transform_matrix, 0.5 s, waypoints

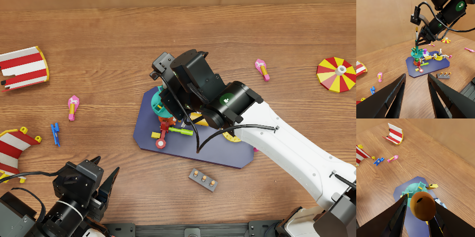R 334 57 219, 44 48 -76, 74 -67 0, 32. L 140 181 279, 79 -45 -41, -50 -86 -2, 43. Camera 30 36 886, 33 -1 -94, -2 -100 0
right matrix: 0.505 0.742 0.441 0.334 0.563 -0.671 0.482 0.057 0.654 0.005 -0.757 0.219; gripper: 0.032
left matrix: 0.342 -0.503 0.794 0.140 -0.225 -0.864 -0.450 0.181 0.912 -0.024 -0.409 0.279; gripper: 0.043

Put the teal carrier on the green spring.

right matrix: 0.507 0.742 0.439 0.326 0.566 -0.671 0.479 0.046 0.650 0.005 -0.760 0.234; gripper: 0.034
left matrix: 0.402 -0.494 0.771 0.165 -0.337 -0.862 -0.378 0.215 0.852 -0.108 -0.513 0.275
